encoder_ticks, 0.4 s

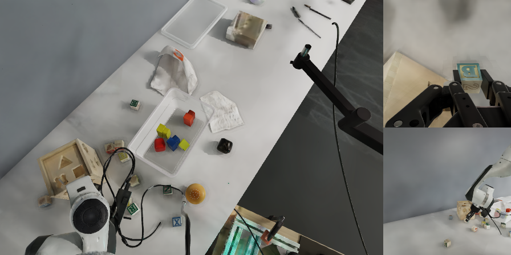R joints -13 17 13 -137 57 181 -68, 576 -60 31, 44 7 -89, -16 99 -1, 31. Camera 228 -170 845, 16 -34 -93, -91 -42 0
1900,2242,2198,493,2698,4102,1277,31

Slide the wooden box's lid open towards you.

2181,2163,1977,448,2381,4066,1682,0
